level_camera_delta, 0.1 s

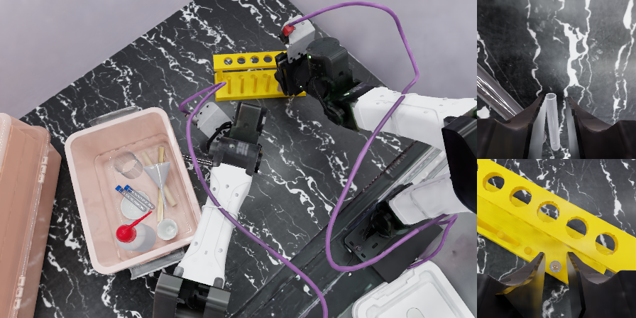R 106 685 435, -47 49 73, 84 -2 55, 23. L 7 756 256, -15 88 45, 70 -23 68, 23. Camera 776, 0 95 30, 100 -1 0

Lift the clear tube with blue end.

R500500500500500500499 L501498498500500500477
